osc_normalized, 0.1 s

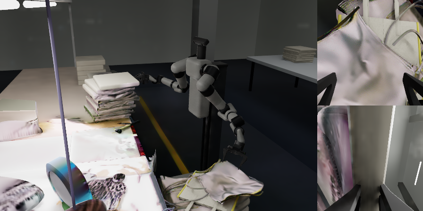R 308 -580 332, 100 0 0, 0 0 100, 21. L 71 554 90, 55 24 -80, 64 -74 21, 89. Camera 938 1686 942, -33 -88 -34, -93 35 0

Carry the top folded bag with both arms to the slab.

[0.002, -0.003, 0.011, 0.006, -0.001, 0.005, -0.10, 0.000, 0.000, 0.000, 0.000, 0.000, 0.000, -1.00]
